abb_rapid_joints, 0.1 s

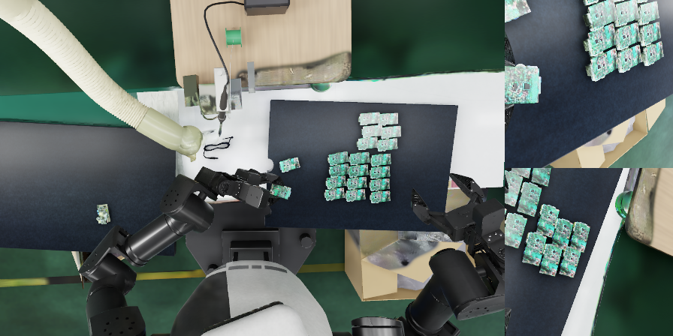R joints 26 -24 -45 -145 33 70 98, 270 -442 259, 53 23 -82, 38 -93 -1, 92. L joints -7 28 -48 -118 -16 32 -67, 207 -84 92, -26 -71 -65, -95 30 6, 31. Camera 453 -4 1176, -16 0 -99, -1 -100 0
T_ROB_R: MoveAbsJ [25.9,-23.5,-45.3,-145.5,32.7,70.2,97.7], vmax, fine, tool0;
T_ROB_R: g_MoveTo 92.4;
T_ROB_L: MoveAbsJ [-7.0,27.9,-47.5,-117.7,-16.1,32.4,-67.4], vmax, fine, tool0;
T_ROB_L: g_MoveTo 31.3;

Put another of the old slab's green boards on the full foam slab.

T_ROB_L: MoveAbsJ [-15.7,23.4,-57.9,-115.1,-19.6,36.8,-67.9], vmax, fine, tool0;
T_ROB_L: g_MoveTo 0.0;
